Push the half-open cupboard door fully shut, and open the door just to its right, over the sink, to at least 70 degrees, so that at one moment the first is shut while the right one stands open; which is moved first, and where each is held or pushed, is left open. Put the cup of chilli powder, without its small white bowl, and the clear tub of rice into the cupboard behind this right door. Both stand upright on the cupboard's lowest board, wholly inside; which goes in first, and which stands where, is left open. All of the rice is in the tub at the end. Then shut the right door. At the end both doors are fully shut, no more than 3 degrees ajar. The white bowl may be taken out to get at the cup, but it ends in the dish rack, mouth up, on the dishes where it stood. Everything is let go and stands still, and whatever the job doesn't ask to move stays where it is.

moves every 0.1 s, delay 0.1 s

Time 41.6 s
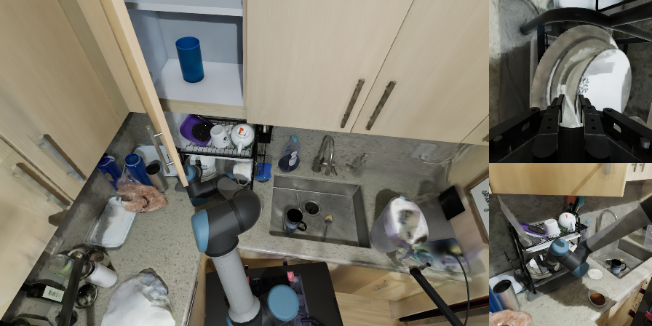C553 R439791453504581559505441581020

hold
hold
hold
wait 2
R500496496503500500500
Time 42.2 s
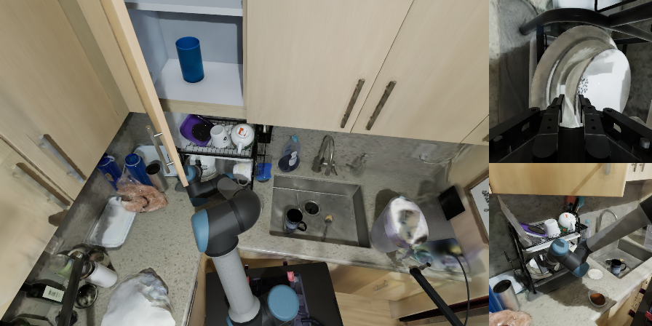C553 R439791453504581559505441581020

R499491492507500499500
R499486489511500499500
R498483489512500499500
R498482486512500499500
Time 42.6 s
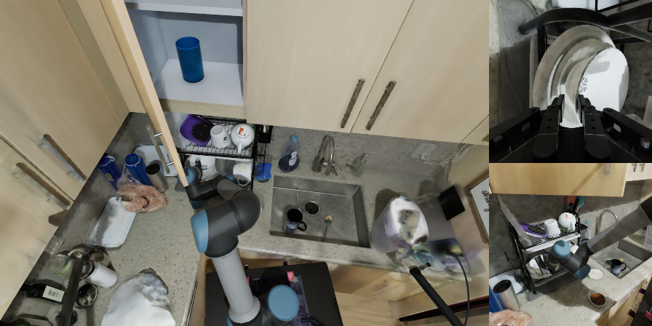C553 R439790452504578562505437578020

R497483483510499499500
R497485482508499499500
R497486481507499499500
R497487482506500500500
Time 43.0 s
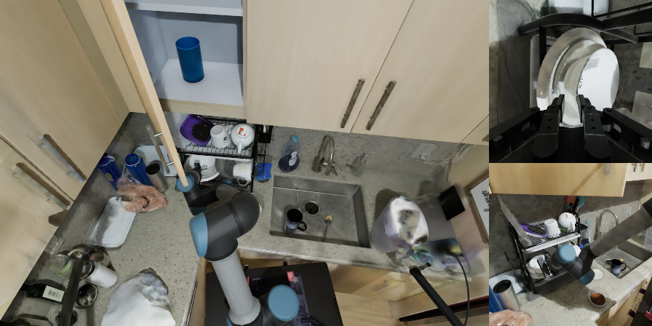C553 R439787448505572569504431572020

R497488483506500500500
R497489485505500500500
R497490486505500500500
R498491489504500500500
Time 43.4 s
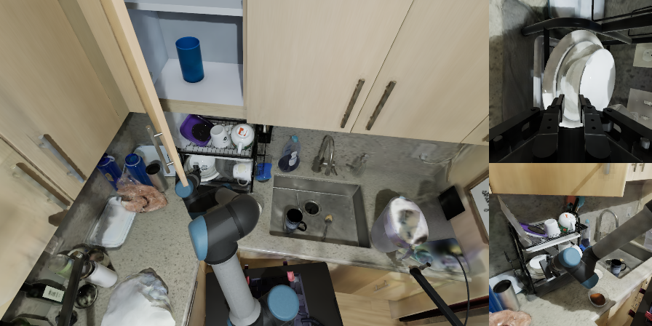C553 R439785444505569572504428569020

R498488488503500500500
R498485487
R497482485502499500500
R497480484503499500500
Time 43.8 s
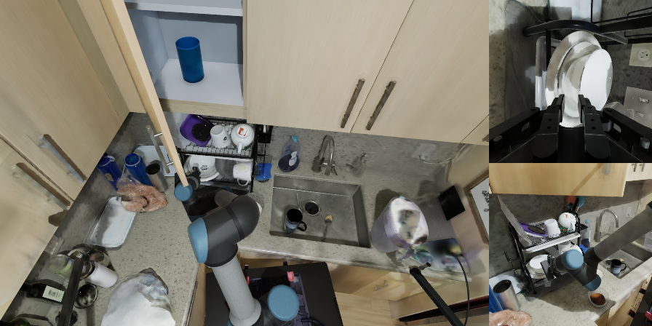C553 R439783442505567574504426567020

R497482486
R498486490
R498490494
R498493496
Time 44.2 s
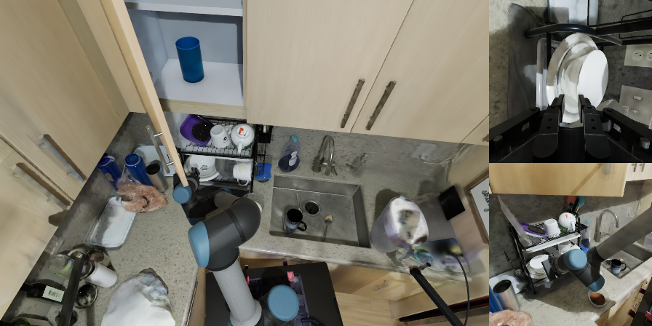C553 R438780438505566575504425566020

R498495498
R499496499
R499497499
hold
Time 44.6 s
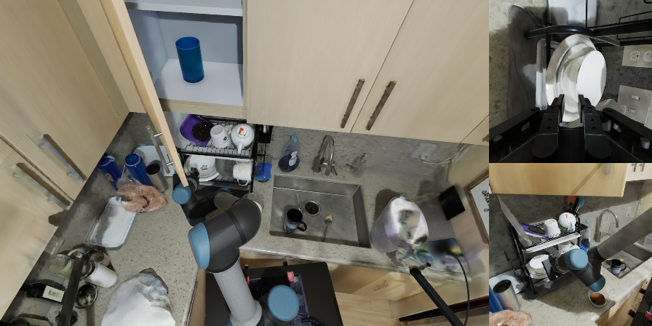C553 R438778438504566575504424565020

hold
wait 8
R494488503503499499500
R478453506513495497500
R457399505527491494500
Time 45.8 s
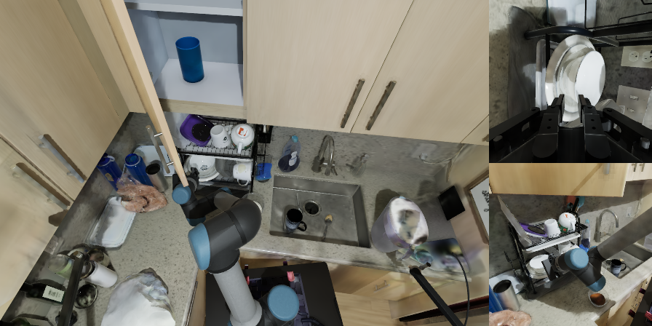C553 R438777438504565576503424565020

R459404504525492494500
R444354493537491493500
R457383491529494495500
R450340471539495495500
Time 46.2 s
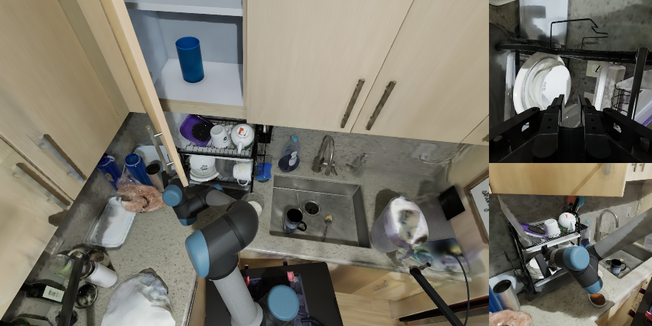C553 R428755438501548588495412548020

R463373473531497497500
R473403476523498498500
R473374456529500500500
R481402463522500501500
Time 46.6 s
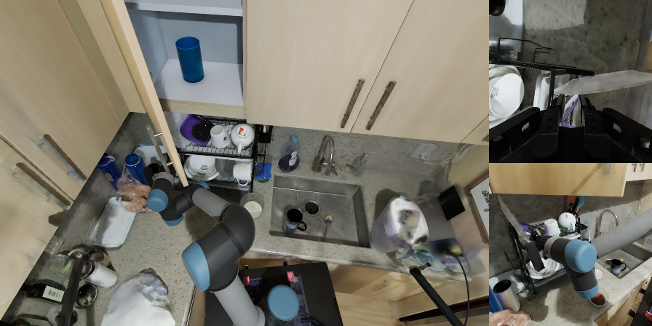C553 R418725433499524597491403523020

R482366438530503503500
R488394448524503503500
R494380430526505505500
R498410445519504505500
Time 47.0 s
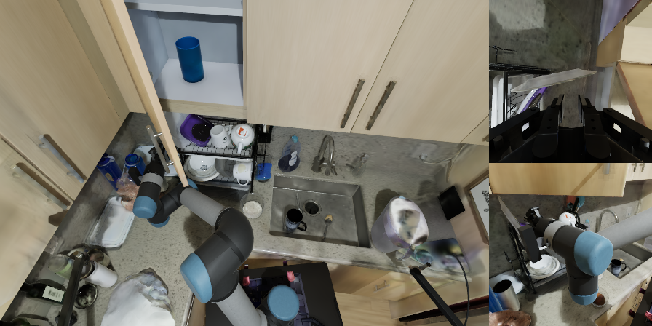C553 R414699422500503600492400503020

R504411438519505506500
R506427446515505506500
R506447459511504505500
R505464473507502504500
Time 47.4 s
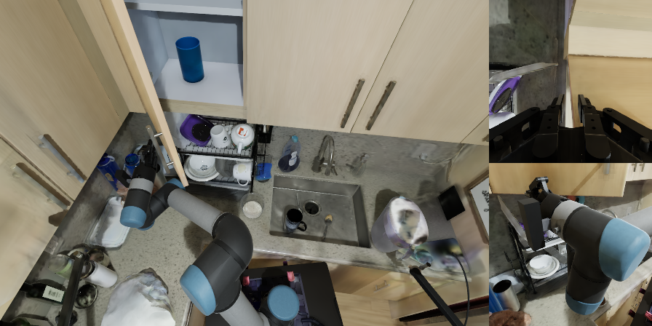C553 R414678408504487599496401488020

R504479484504501503500
R503487492502500502500
R502492495
R501493497
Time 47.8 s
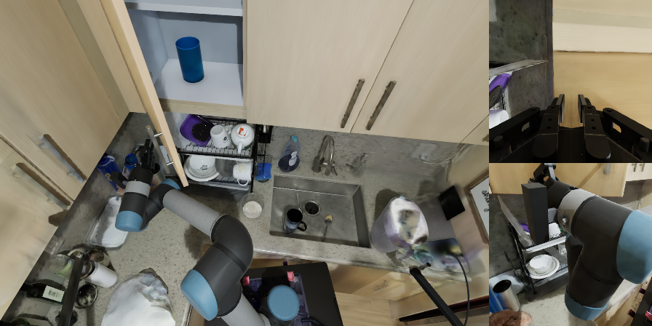C553 R415673403506484598498401484020

R501495498
R501496498
R500498499
hold
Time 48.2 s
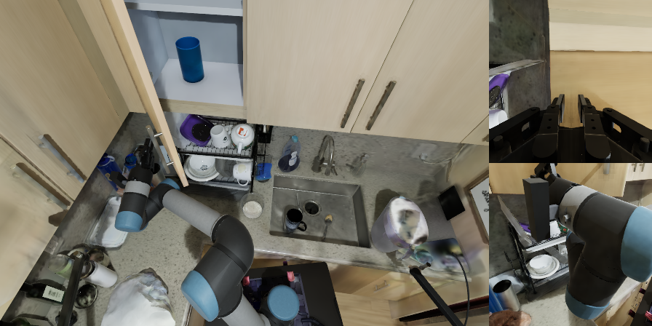C553 R415671403506483598499401483020

hold
hold
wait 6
R506502503500500500480
R511502505500500500480
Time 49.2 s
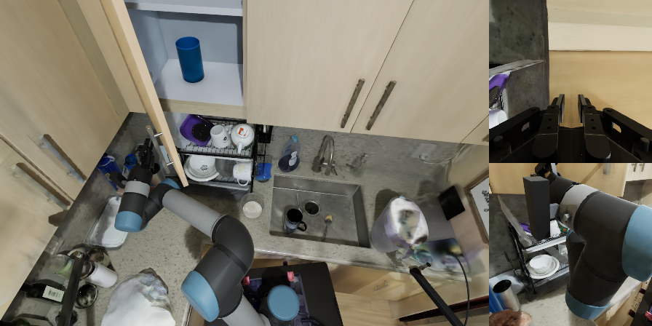C553 R415671402506483598499401483020

R517501507500500500480
R521500508
R523500508500500500488
R525499508
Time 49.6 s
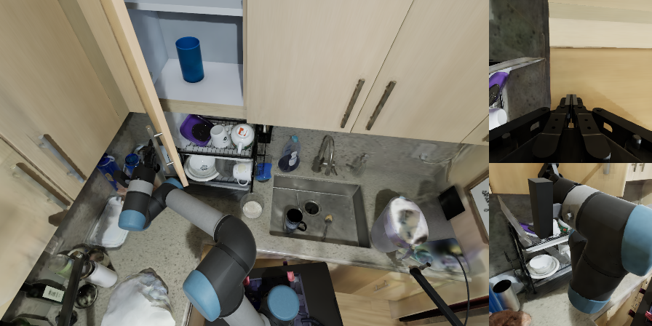C553 R418672404506483598499401483001

R523499508
R523499509
R523499510
R523499511
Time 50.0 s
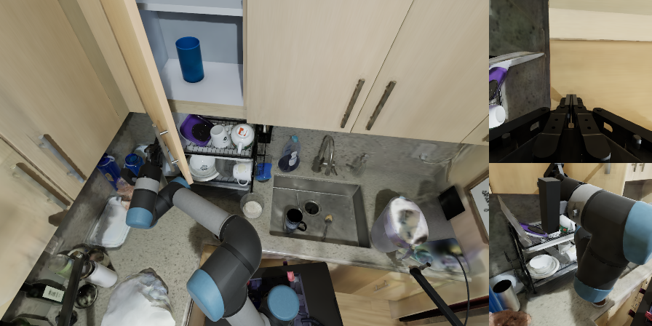C553 R423672406506483598499401483001

R524499512
R524499513
R524499513
R523499513
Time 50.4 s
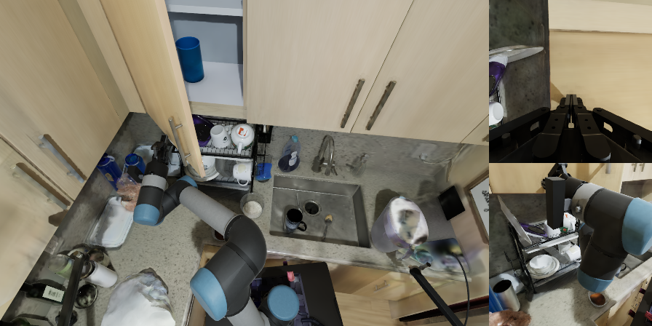C553 R428672409506483598499401483001

R522499513
R521499514
R521499515
R521500516
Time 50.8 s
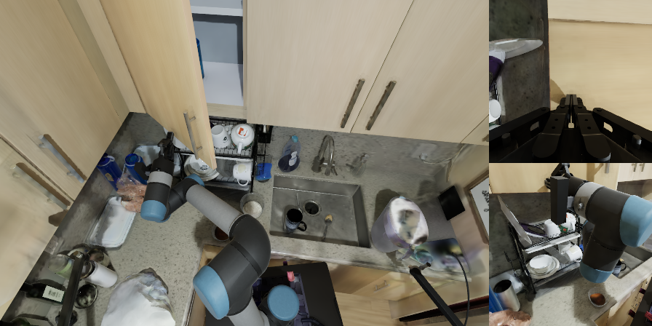C553 R433671412506483598499401483001

R521500517
R521500517
R520500517
R519500518
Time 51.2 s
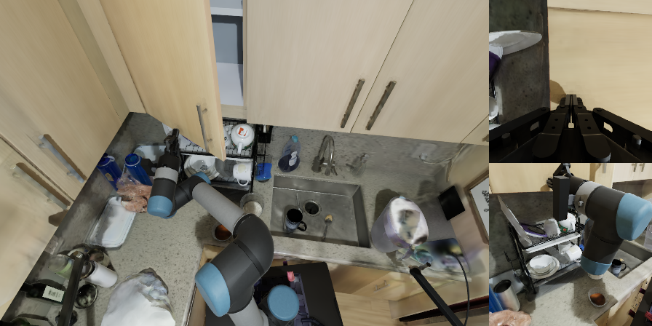C553 R437671416506483598499401483001

R518500519
R517499519
R517499520
R517499520
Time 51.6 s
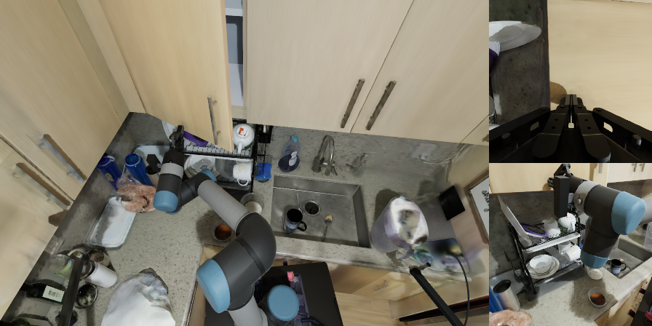C553 R441671421506483598499401483001

R516500520
R516500519
R513500516
R511500515
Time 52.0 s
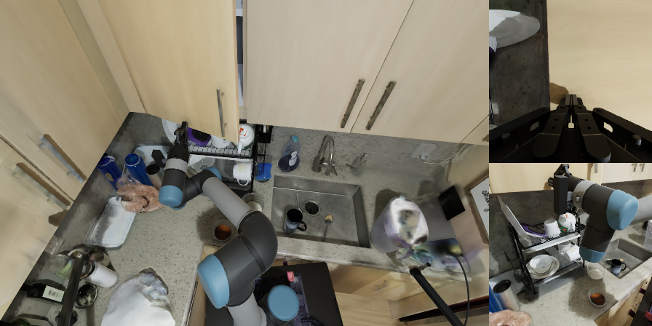C553 R444671426506483598499401483001

R509500514
R508500514
R507500514
R507500514
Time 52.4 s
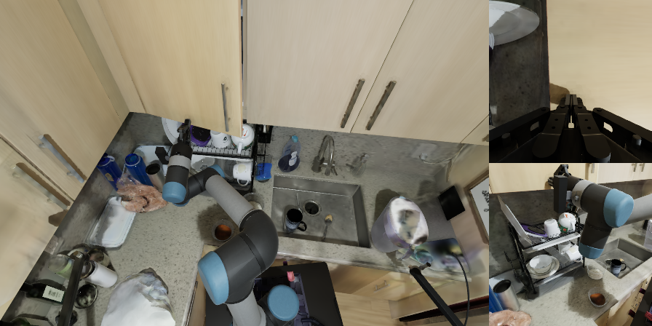C553 R446671429506483598499401483001

R506500513
R506500512
R506500511
R505500510
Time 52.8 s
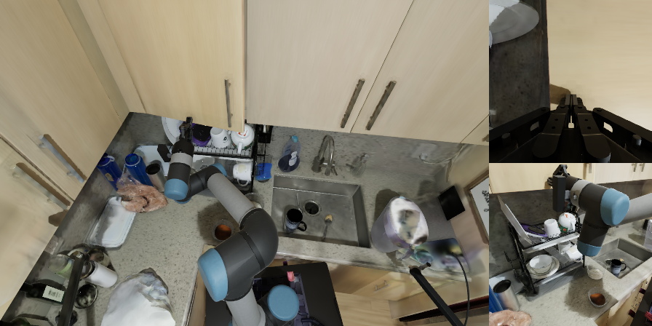C553 R447671432506483598499401483001

R505500509
R504500509
R504500508
R503500507
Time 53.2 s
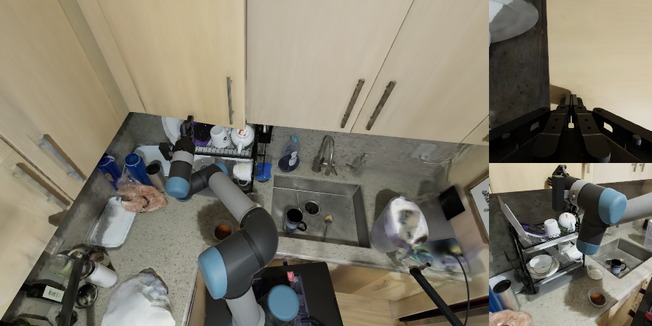C553 R448671434506483598499401483001

R503500507
R503500506
R503500506
R503500506
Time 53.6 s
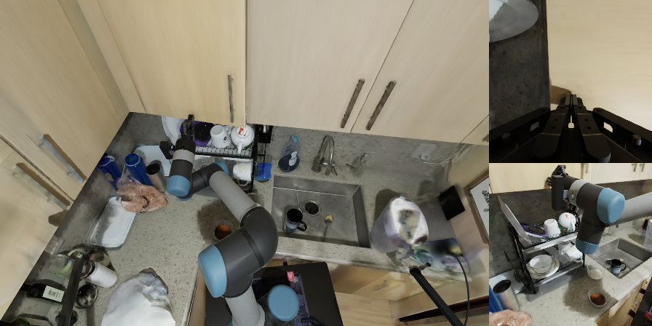C553 R448671435506483598499401483001

R503500506
R503500506
R503499505
R503499505
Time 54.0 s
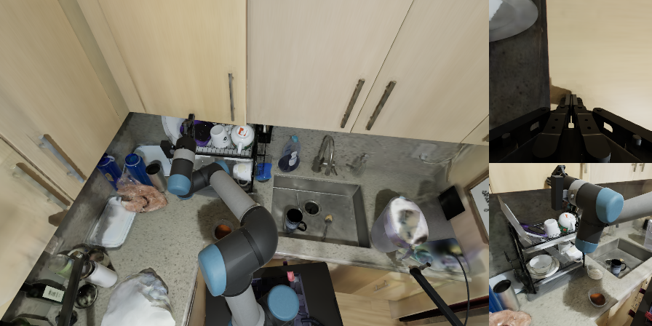C553 R449671436506483598499401483001

R503499505
R503500505
R503500505
R502500504
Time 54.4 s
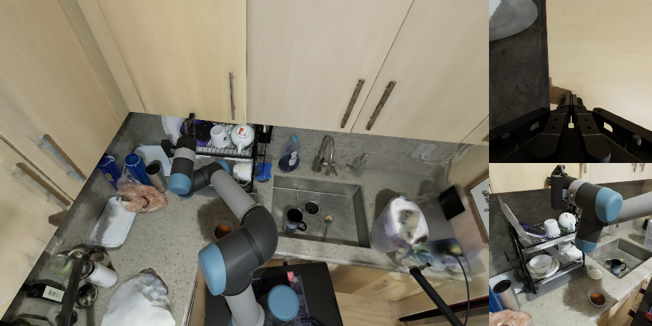C553 R449671437506483598499401483001

R502500503
R502500503
R502500502
R501500502
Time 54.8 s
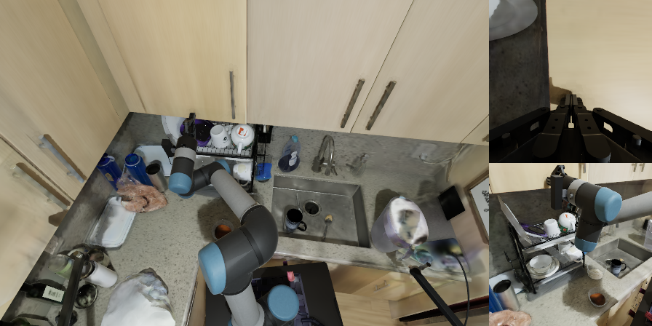C553 R449671438506483598499401483001

hold
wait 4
R505497496500500498499
R517492486498500492499
R535486470496499484499
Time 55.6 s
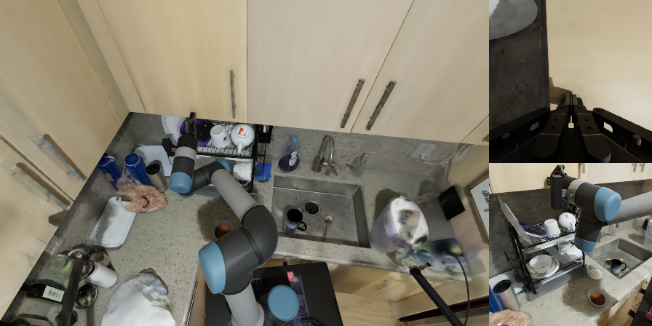C553 R450671438506483598499401483001

R553484451493499475499
R567489430490498468499
R573500413489496463499
R572514402488495461499
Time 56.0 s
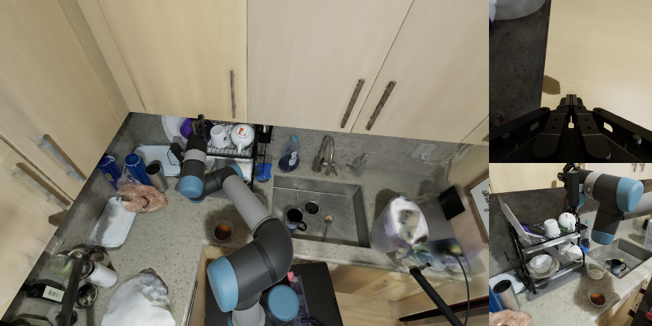C553 R461667429502487599481403487001

R565528400488495463499
R553536408489495467499
R538535427492496475499
R524528450494497483499
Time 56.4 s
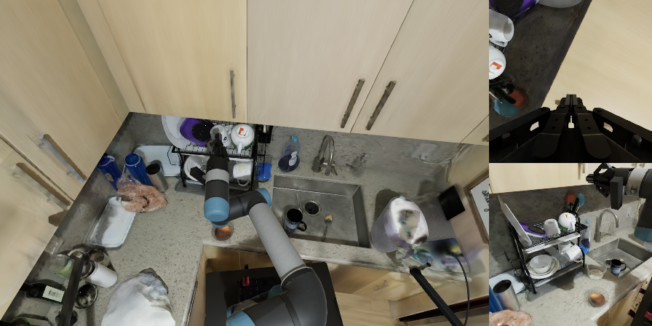C553 R478671407496496600453412494001

R513519470497498490499
R506511484498499495499
R503507492
R501504495
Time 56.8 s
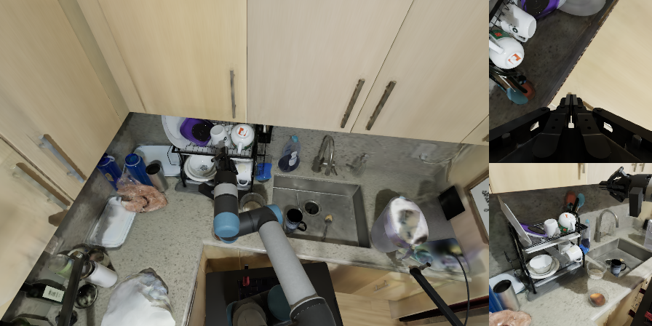C553 R483676398493499600444418496001

R500503497
R500502498
hold
hold
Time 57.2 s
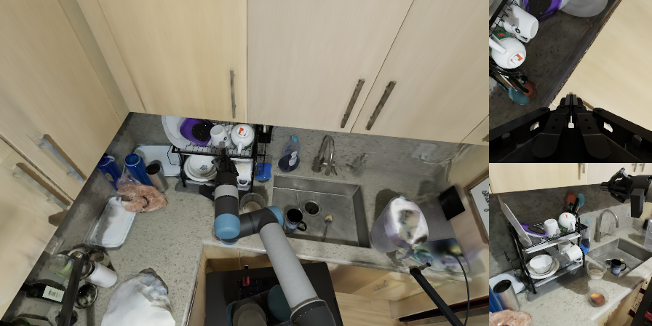C553 R483677397493500600443418496001

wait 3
R503498504500500498499
R514493513498503494499
R532486527496506488499
R556476541493510481499
R582466551490513474499
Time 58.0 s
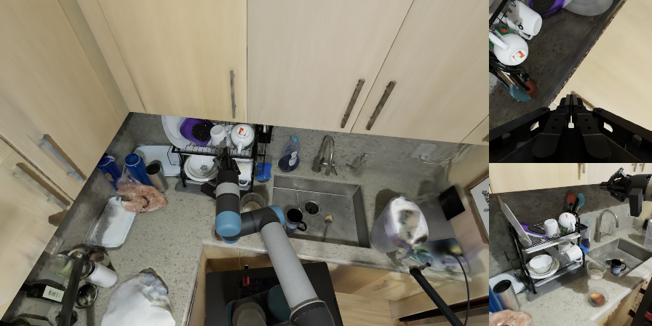C553 R486676400495502600439421499001

R608457555486516468499
R591463543489513474499
R608458537486514472499
R623453527483514471499
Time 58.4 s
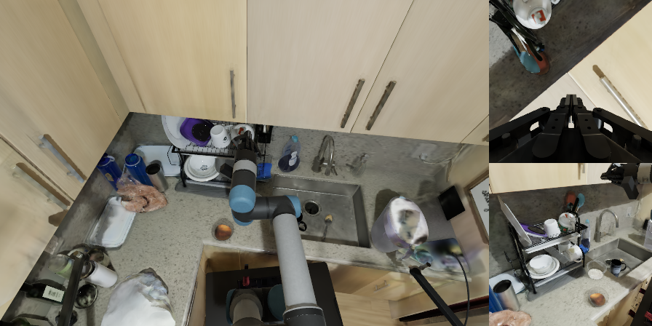C553 R506669413508511599423437513001

R601461518486511477499
R616456508482512475499
R625453495480512475499
R601461492484510480499
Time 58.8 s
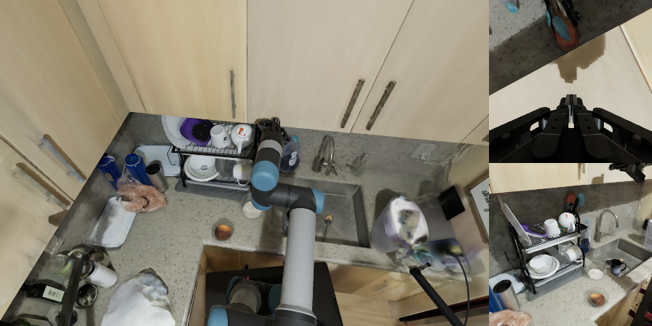C553 R532660419522520596414458528001

R608458480482510480499
R607457469481510481499
R606455460480510481499
R598457454481509483499
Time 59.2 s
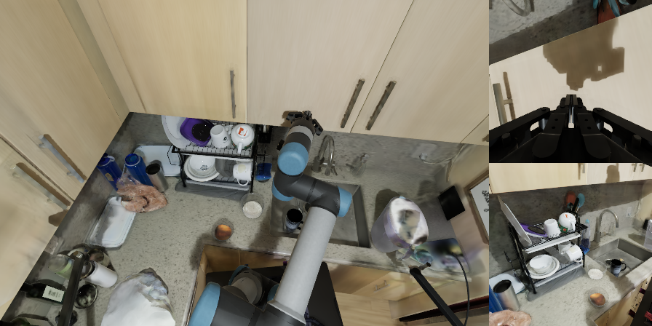C553 R559650417534529589411479541001

R581462455483507486499
R559470463488505490499
R537479474492503494499
R521486484496502496499
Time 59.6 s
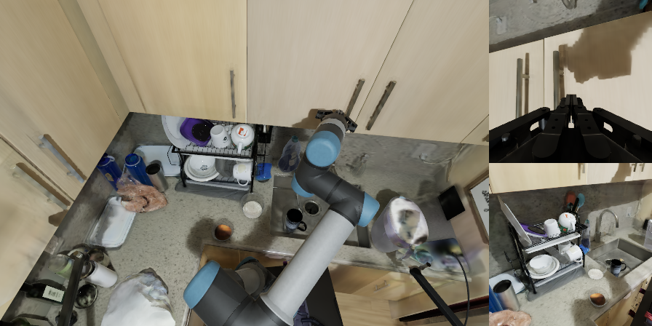C553 R580642408544537582412496548001

R511491491
R505494495
R502495497
R501496498
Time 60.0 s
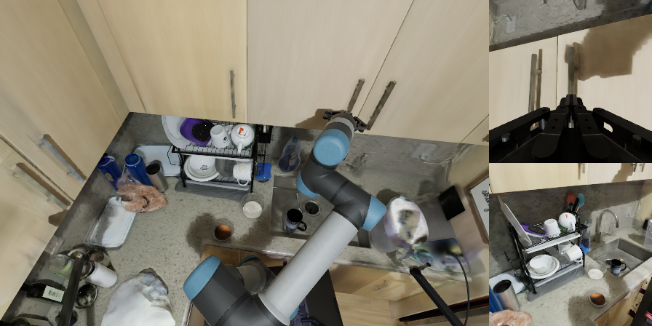C553 R584640405545538581413500549001

R500496499
R500497499
hold
hold
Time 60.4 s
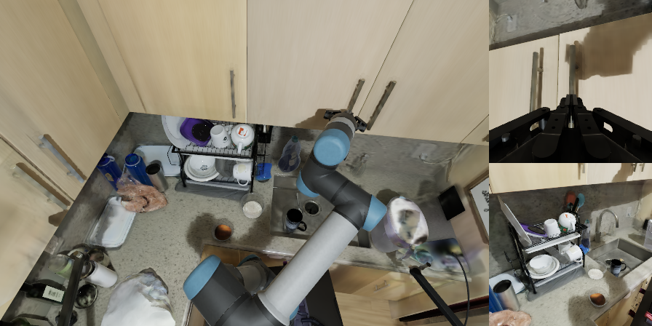C553 R584639405546537581413500549001

hold
hold
hold
R503503506500500501535
R506505511500500501535
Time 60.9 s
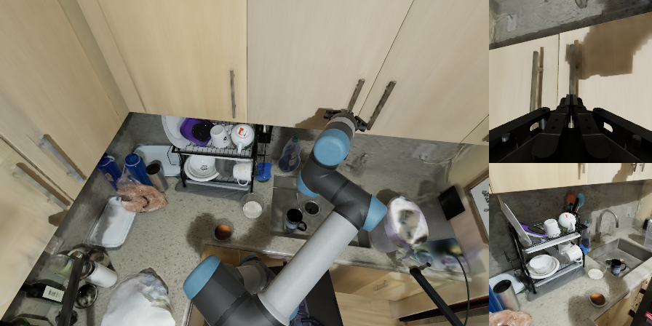C553 R584639404546537581413500549001

R508507515500500500535
R510508518500500500535
R510507518500500500528
R510508518500500500513
